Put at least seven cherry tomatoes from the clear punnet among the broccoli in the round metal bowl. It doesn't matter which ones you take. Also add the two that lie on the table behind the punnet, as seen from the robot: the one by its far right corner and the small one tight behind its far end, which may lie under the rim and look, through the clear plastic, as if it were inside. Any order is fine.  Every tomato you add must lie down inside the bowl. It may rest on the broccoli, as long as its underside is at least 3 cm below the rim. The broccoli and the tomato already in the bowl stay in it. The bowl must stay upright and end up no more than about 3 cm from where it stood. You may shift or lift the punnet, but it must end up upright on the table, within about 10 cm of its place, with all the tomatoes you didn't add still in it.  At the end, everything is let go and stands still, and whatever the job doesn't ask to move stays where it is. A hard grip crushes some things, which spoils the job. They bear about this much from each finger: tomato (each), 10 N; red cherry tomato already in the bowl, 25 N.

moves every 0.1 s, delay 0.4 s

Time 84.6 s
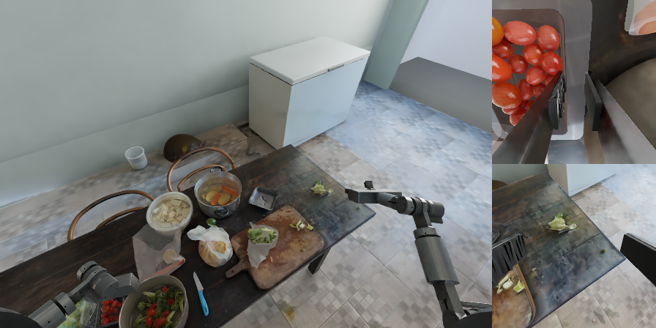C545 R628709416499568573600501500096e634670280 L380766322500600501597499525018e353669248 E500545

hold
hold
hold
L500500502
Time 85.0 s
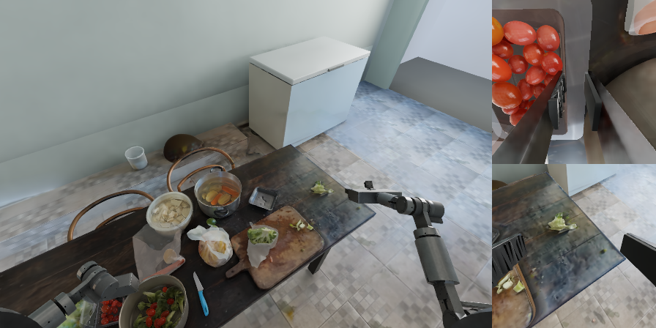C545 R628709416499568573600501500096e634670280 L380766322500600501597499525018e353669248 E500545

L500500504
L500499508
L500499512
L500499518
L499499522
L497499527
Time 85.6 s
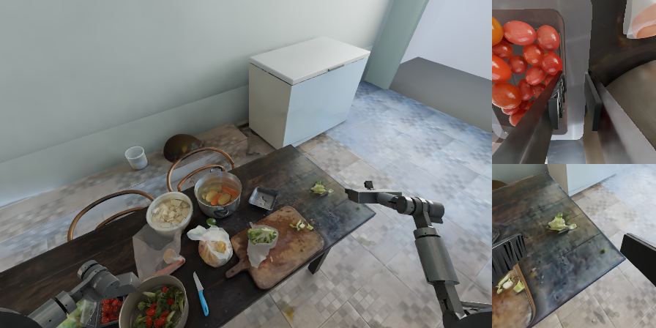C545 R627709416499568573600501500096e634670280 L380766324500600501597499525018e354669250 E500545

L496499530
L492499531501501500500
L489499531501502500500
L486499528500503500500
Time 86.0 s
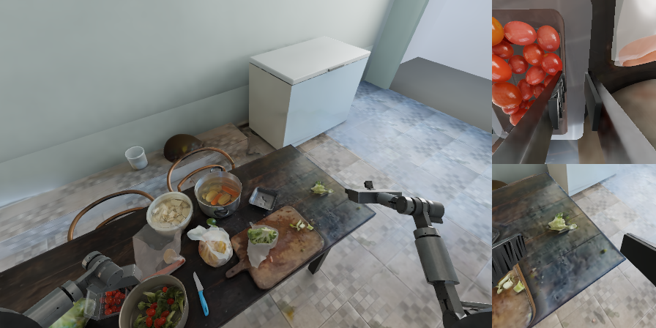C545 R628709416499568573600501500096e634670280 L379766333500600501597499525018e355670258 E500545

L484499527500503500500
L484499523500503500500
L484500518500503500500
L486500514500503500500
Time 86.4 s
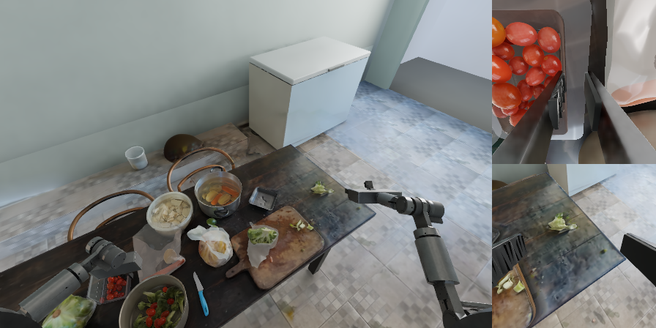C545 R628709416499568573600501500096e634670280 L375766346501600501598499522018e355669269 E500545

L489499511
L493499508
L496500505501501500500
L498500502
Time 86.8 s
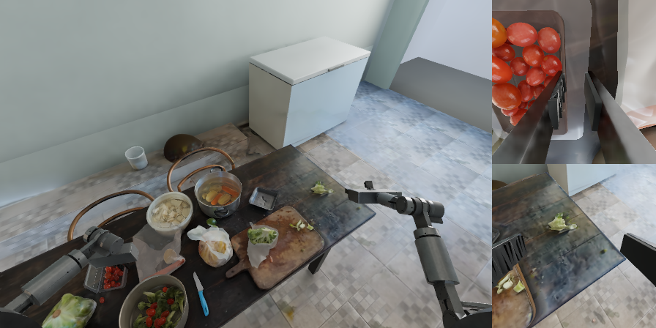C545 R628709416499568573600501500096e634670280 L368766354501600501599499517018e353668276 E500545

hold
hold
hold
L500500500500500500518
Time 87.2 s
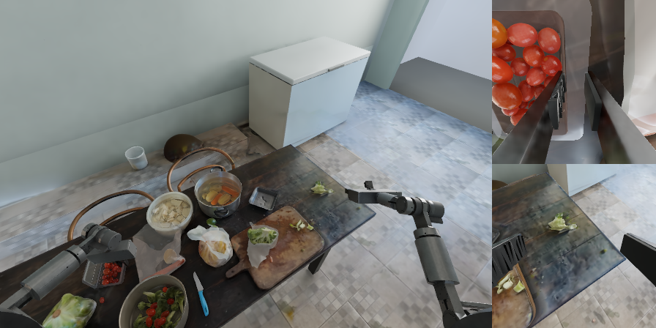C545 R628709416499568573600501500096e634670280 L366766357501600502599499516018e352667278 E500545

L500500500500500500518
L500500500500500500505
hold
hold
hold
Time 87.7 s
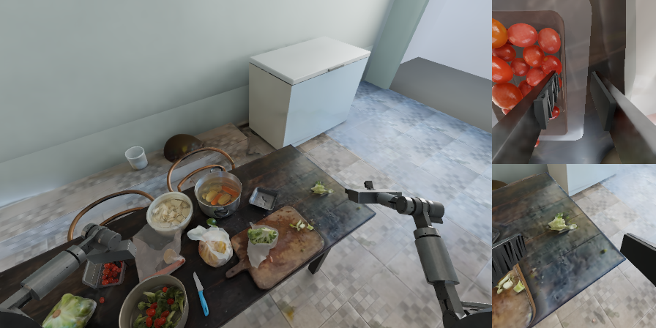C545 R628709416499568573600501500096e634670280 L366766357501600502599499516036e352667278 E500545

L500496500
L500492500
L499486498499502501500
L498481495499505501500
L495487486498515501500
L492494478497523502500
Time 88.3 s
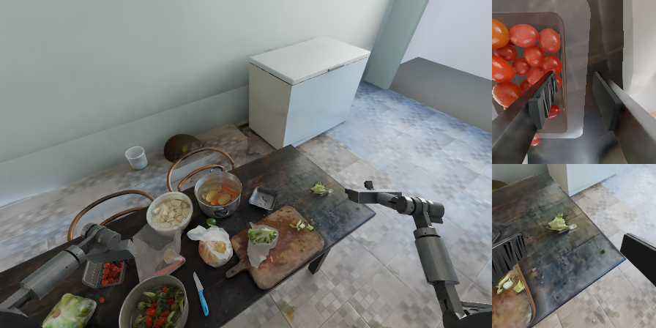C545 R628709416499568573600501500096e634670280 L367764357501600502599499516036e351667278 E500545

L490496472497528503500
L489497468496532504500
L488499466495534504500
L488500465495535503500
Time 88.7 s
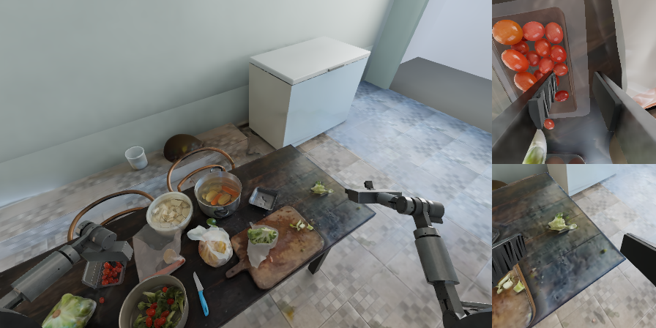C545 R628709416499568573600501500096e634670280 L365758351499600499600501494036e345665275 E500545

L488501467495532503500
L488501469496530504500
L491501475497525503500
L493502480497519502500
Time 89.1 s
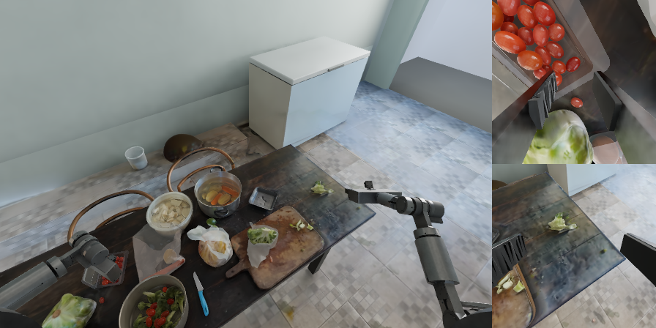C545 R628709416499568573600501500096e634670280 L360758336492600495582504443036e335661269 E500545

L495501488498512501500
L497501493499507501500
L499500496500504501500
hold
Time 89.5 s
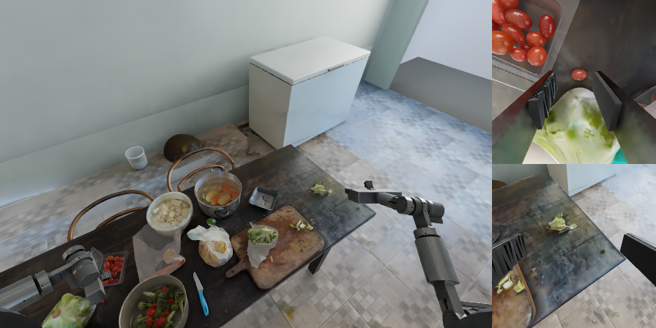C545 R628709416499568573600501500096e634670280 L356758325485599494554503416036e327657265 E500545

hold
hold
hold
L499505500499500499495
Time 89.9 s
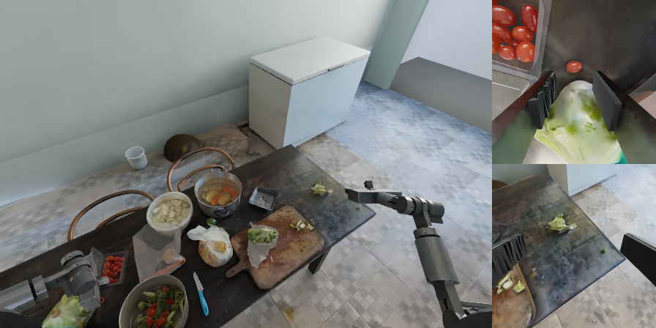C545 R628709416499568573600501500096e634670280 L355758323484598494548503412036e325656264 E500545

L498510500499501499495
L497516501500503499500
L496521500500503498500
L497519498
L497517498
L498514499
